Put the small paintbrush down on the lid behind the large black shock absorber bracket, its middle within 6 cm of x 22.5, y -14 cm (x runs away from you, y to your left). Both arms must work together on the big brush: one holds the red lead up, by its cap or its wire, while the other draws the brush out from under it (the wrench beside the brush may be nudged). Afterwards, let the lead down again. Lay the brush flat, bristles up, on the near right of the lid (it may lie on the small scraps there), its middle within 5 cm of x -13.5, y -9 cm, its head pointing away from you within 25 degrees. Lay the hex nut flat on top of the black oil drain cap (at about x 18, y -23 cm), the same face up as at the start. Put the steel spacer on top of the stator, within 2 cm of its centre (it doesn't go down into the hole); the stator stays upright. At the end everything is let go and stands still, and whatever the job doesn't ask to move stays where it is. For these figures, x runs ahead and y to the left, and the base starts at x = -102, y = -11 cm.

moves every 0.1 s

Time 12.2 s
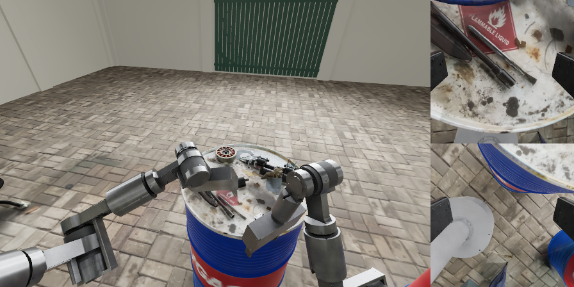C534 R536655339490598516586500551094e571641294 L508649385532588535595474480094e420611323 E500534

B520500510
B520500510
B520500509
B520500509
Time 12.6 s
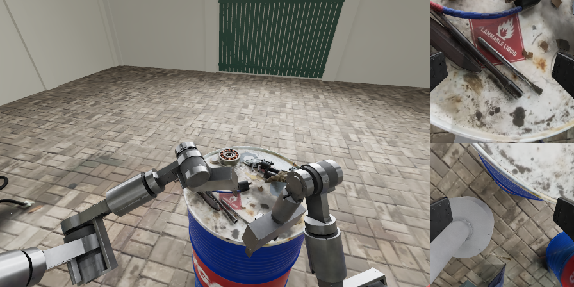C534 R535656339490598516586500550094e569642294 L507650386532588535594474479094e418612325 E500534

B520500509
B520499510
B519499510
B519499510
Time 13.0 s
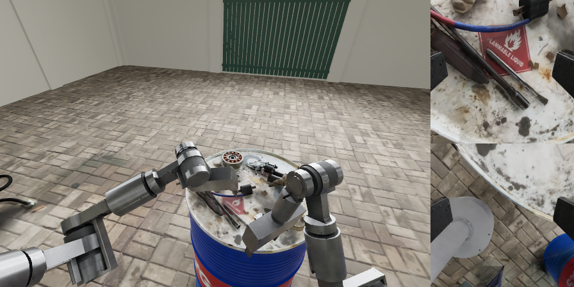C534 R536657338490598516586500551094e570643293 L508652384532588535594474480094e420613322 E500534

B519500510
B520500510
B520500510
B520500510
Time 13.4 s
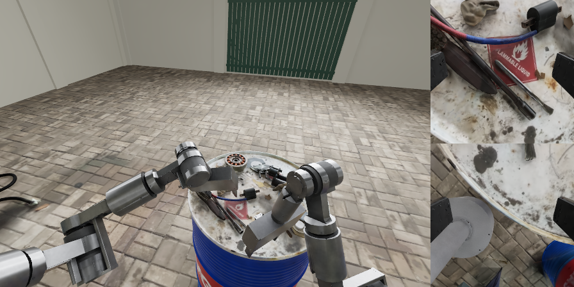C533 R538655336490598516586500551094e573641291 L511649382532588535594474479094e422611321 E500534

B520500510
B520500509
B520500509
B519499510
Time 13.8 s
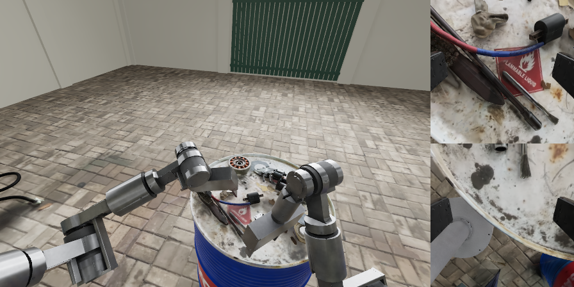C534 R537654338490598516586500551094e571640293 L509649385532588535594474479094e421610323 E500534

B519499510
B519499510
B520500509
B520500509
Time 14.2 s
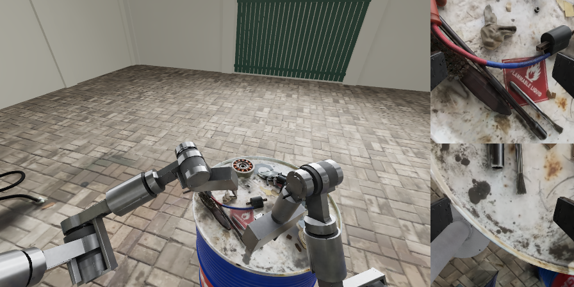C533 R535654340490598516586500552094e570640295 L507649386531588535595474480094e419610324 E500534

B520500510
B520500510
B520500510
B520500510
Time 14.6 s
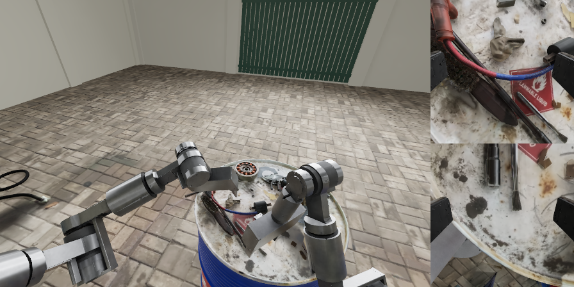C533 R537654340490598515584500554094e574640296 L508649386530588536595474483094e422610321 E500534

B520499510
B519499510
B519499509
B519500509
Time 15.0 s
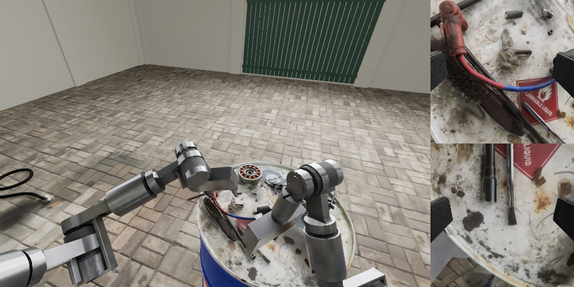C534 R536655340490598516586500551094e570641294 L508649386532588535594474479094e420611325 E500534

B520500510
B520500510
B520500510
B520499510
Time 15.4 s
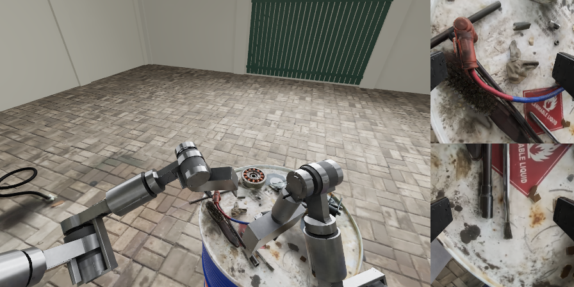C534 R534655343490598516586500552094e569640298 L505649389531588535595474481094e418610326 E500534

B520499510
B520499510
B520500509
B520500509
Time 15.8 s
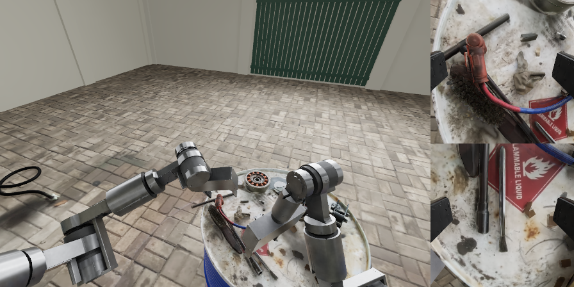C533 R534654343490598516586500551094e569639298 L506648389532588535595474480094e419609327 E500534

B519500510
B519499510
B514499507
B510500504
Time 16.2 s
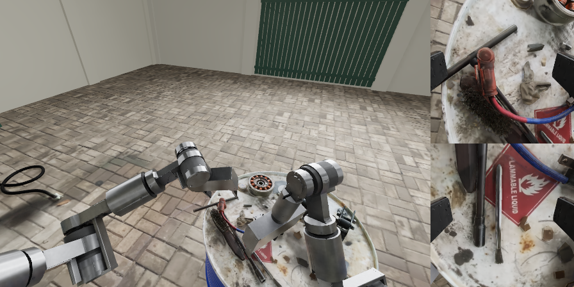C533 R536654341490598516585500552094e571640296 L508649388531588535595474481094e420610325 E500534

B505500502
hold
hold
hold
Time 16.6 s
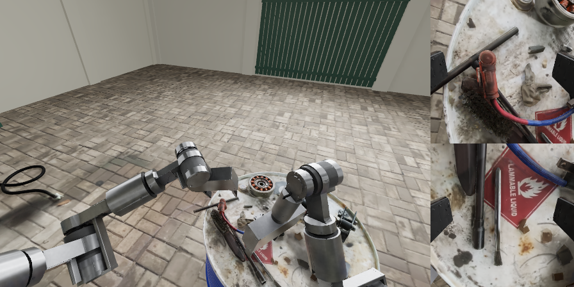C534 R535654341490598515585500553094e571640296 L507648387531588536595474482094e420610324 E500534

R500506498500500500460
R500511496500500500460
R501513495500500500460
R501513495500500500465
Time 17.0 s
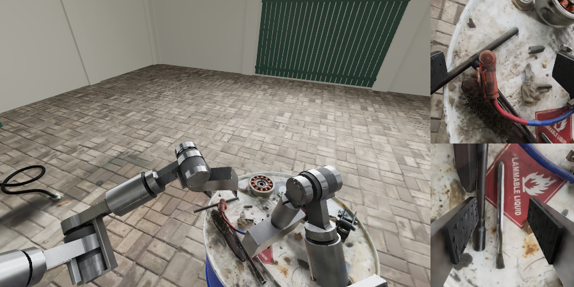C534 R535657340490598515585501553045e571642294 L507648387531588536595474482094e420610324 E500534

R501512495499500500479e510507495
R501512495499501500493e511507496
R502512496
R501513496
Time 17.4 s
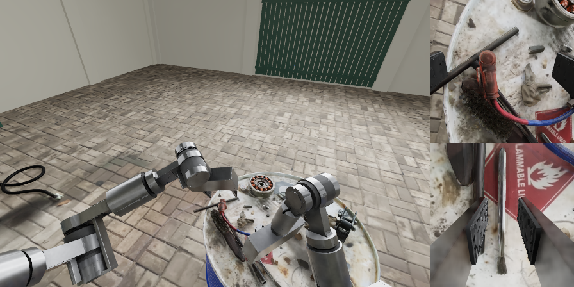C534 R536663338490598515585501552026e575645291 L507648387531588536595474482094e420610324 E500534

R500513496
R500513497
R500513499
R500512499e510505496
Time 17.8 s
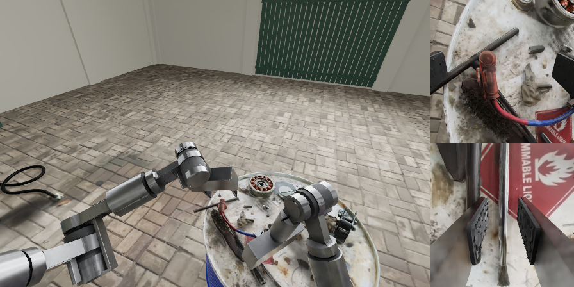C534 R536668337490598515585501552025e577648287 L507648387531588536595474482094e420610324 E500534

R500510499e510504498
R501507500
R501504500500500500475
R500501500500500500475
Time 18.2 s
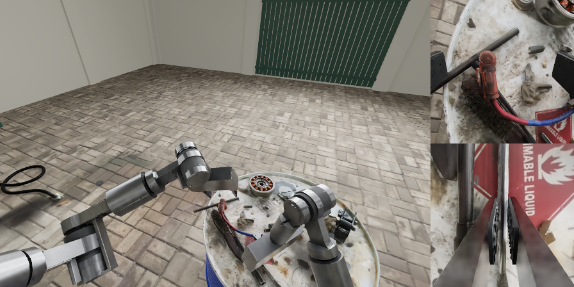C534 R536670337490598515585501552006e579649287 L507648387531588536595474482094e420610324 E500534

R499498499500500500494
R500498500
hold
hold
R500494500
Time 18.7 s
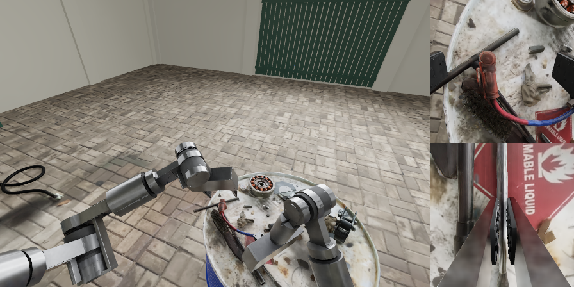C534 R536670337490598515585501552005e579649287 L507648387531588536595474482094e420610324 E500534

R500489500
R500487500
R500487500
R500487501
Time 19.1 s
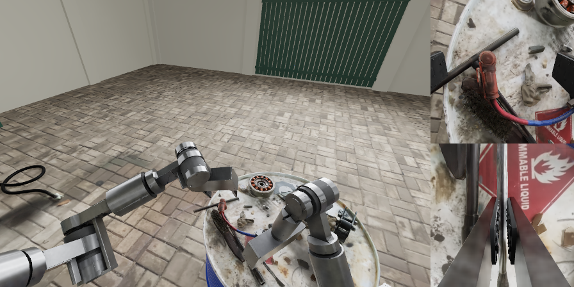C534 R536665336490598515585500552005e578647290 L507648387531588536595474482094e420610324 E500534

R500487501e502493513
R500487500e503493513
R500488501
R500488501
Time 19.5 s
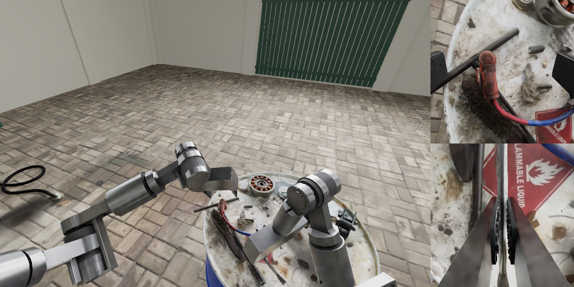C534 R536659337491598515585500552005e577643295 L507648387531588536595474482094e420610324 E500534

R499487500
R499492500
Re504499504
Re505500502
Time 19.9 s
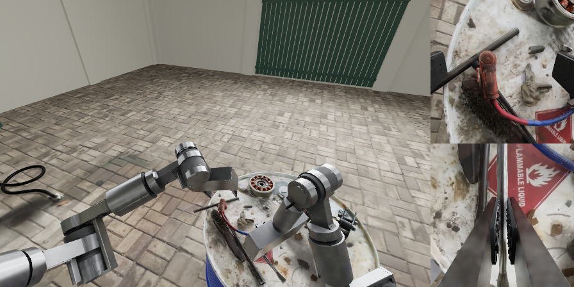C534 R535656336490598515585501552005e577641297 L507648387531588536595474482094e420610324 E500534

hold
hold
hold
R501499505e501500501
R505494520502502502496e500496505
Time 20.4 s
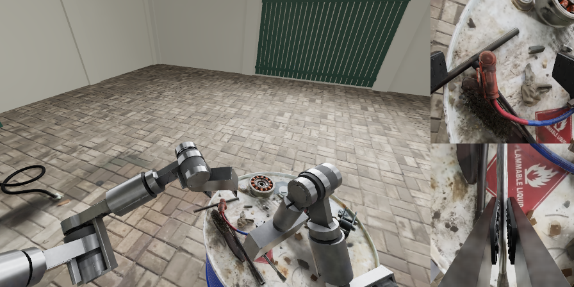C534 R536656338490598516585501552005e577641298 L507648387531588536595474482094e420610324 E500534

R510487539505504503496e498492509
R518481555507506503496e496488513
R528477568508508503496e495483517
R539475574508509502496e494480520
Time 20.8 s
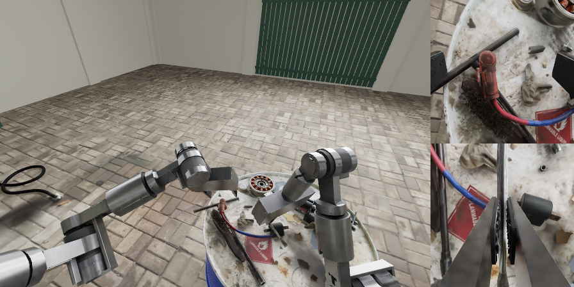C534 R546648364488596527590499544005e575635304 L507648387531588536595474482094e420610324 E500534

R550476575508509500496e494476522
R560480570506508498496e494474522
R567486562504506496496e494472522
R569493552502504495496e495471521
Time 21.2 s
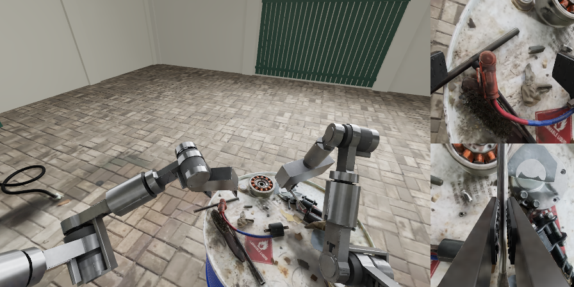C534 R572641392495593535593492535005e573624313 L507648387531588536595474482094e420610324 E500534

R567500541500501494496e497472520
R562506530497499494496e498471519
R553510522495496493496e498472517
R543512515495494493496e498475514
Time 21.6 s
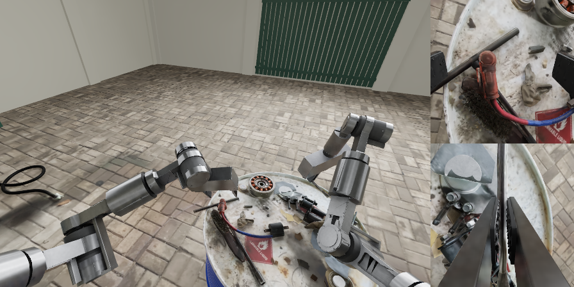C534 R594643404502595531591485539005e572613320 L507648387531588536595474482094e420610324 E500534

R533514510495493495496e498479511
R524512507495493496496e499482509
R515508504497494497496e500488506
R508505502498497498496e500493503
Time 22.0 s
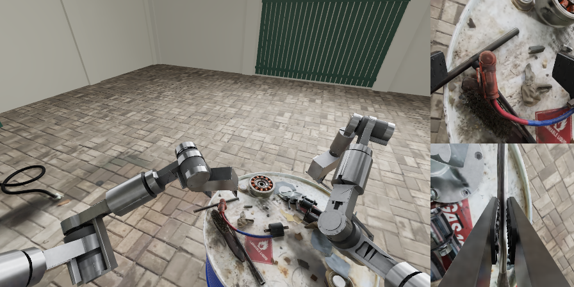C534 R605648408506596526585482549005e571606324 L507648387531588536595474482094e420610324 E500534

R503502501e500497501
hold
hold
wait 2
R499506500499500502496
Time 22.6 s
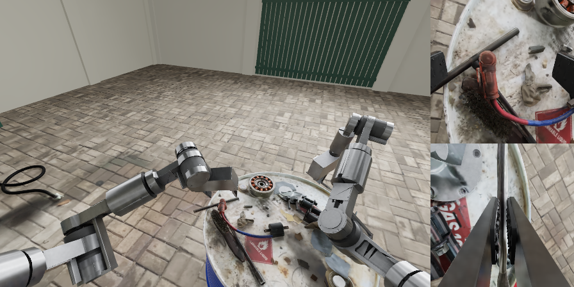C534 R606649408506597524584482550005e571605324 L507648387531588536595474482094e420610324 E500534

R499512500499500504496
R500514500498500504496
R500514500498500504496e519509501
R500513501498500504496e521511500
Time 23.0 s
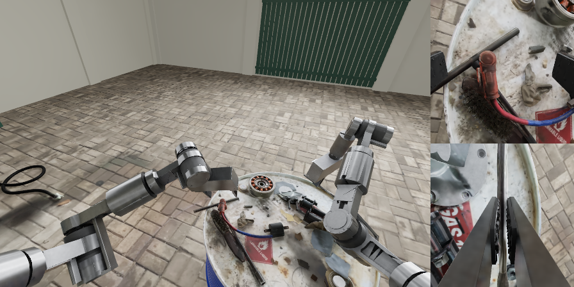C534 R605654408500598522585488551005e576607325 L507648387531588536595474482094e420610324 E500534

R502515499497500504496
R501514499498500504496
R500514500498500504496
R500514500498500504496
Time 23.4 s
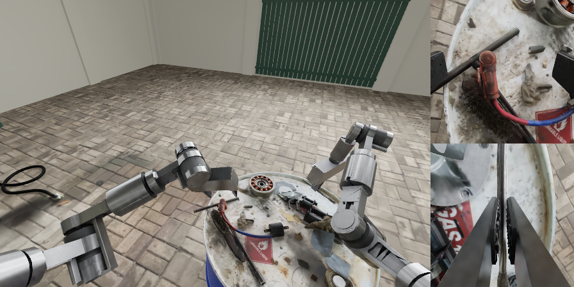C534 R605660408495598518586495551005e581608326 L507648387531588536595474482094e420610324 E500534

R500513501498500504496e516505501
R500513501498500503496e516505500
R502514500498500503496
R501514499
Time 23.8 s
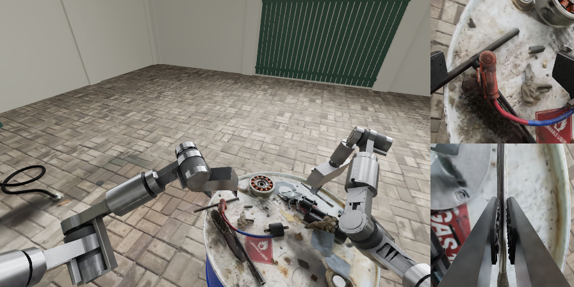C534 R605666408490598516586501552005e586609326 L507648387531588536595474482094e420610324 E500534

R500514500
R500511500
R500507500
R500504500500500500516
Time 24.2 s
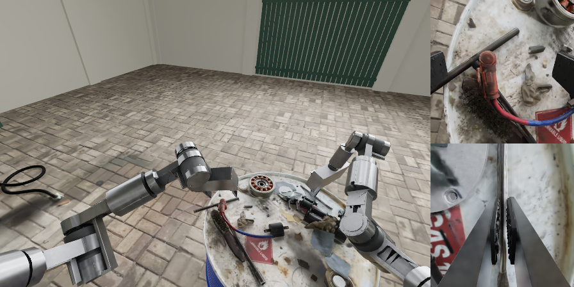C534 R605670408490598515586501552010e587611325 L507648387531588536595474482094e420610324 E500534

R500501499500500500516
R500500500500500500506
hold
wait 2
R500494500
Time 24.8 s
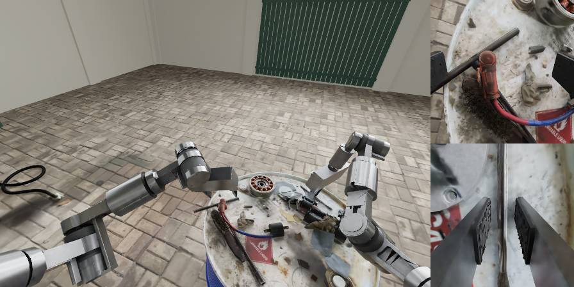C534 R605670408490598515586501552021e587611325 L507648387531588536595474482094e420610324 E500534

R500488500
R500487500e503500501
R500487500e504500501
R501487500501500498500
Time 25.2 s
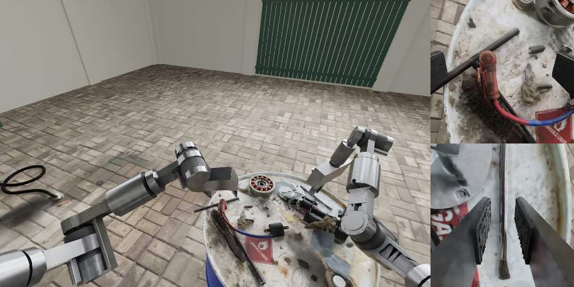C534 R605665408489598515586501552021e587610326 L507648387531588536595474482094e420610324 E500534

R500486501502500497500
R500486500503500496518
R500486500503500494518
R500487500503500493505
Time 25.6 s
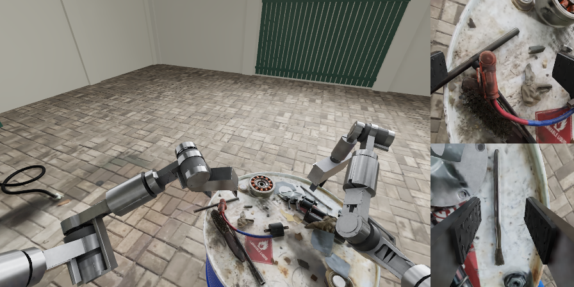C534 R606658408497598520586492551039e584610325 L507648387531588536595474482094e420610324 E500534

R499488500503500494500
R500487500504500494500e496508495
R500487501504500493500e498509495
R500494500502500496500
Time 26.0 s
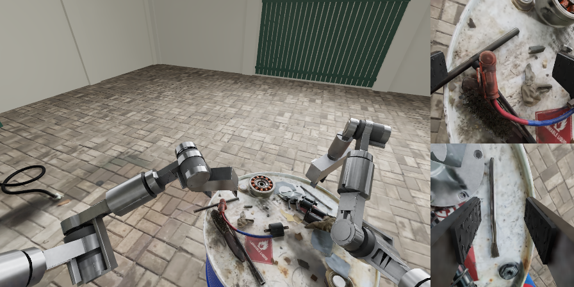C534 R605653409506596526584482550039e581613323 L507648387531588536595474482094e420610324 E500534

hold
hold
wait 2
R498499500e500501500
R491497498501502501500e499504498
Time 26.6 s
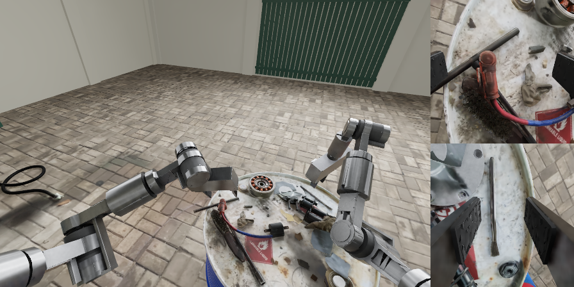C534 R605652408506596526585481549039e581614322 L507648387531588536595474482094e420610324 E500534

R480495496502504502500e496508495
R470493493503504503500e494511492
R460492490503504504500e493514490
R450491485503505505500e493516488
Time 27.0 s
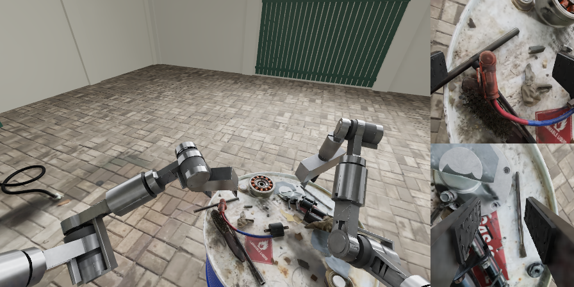C534 R594649405504596529589484543039e579618320 L507648387531588536595474482094e420610324 E500534

R441493479503504505500e492519485
R433495471502502505500e491521483
R428499461501500506500e492521482
R427503452500499506500e492521480
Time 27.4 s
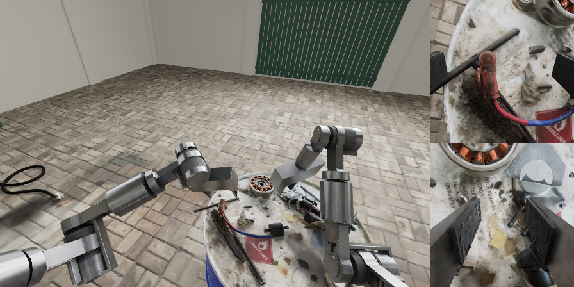C534 R562647390496595532592491538039e575627312 L507648387531588536595474482094e420610324 E500534

R428507443498497504500e492520480
R431511435496495503500e493519481
R439514430495495502500e494518481
R450515430495495501500e495516482
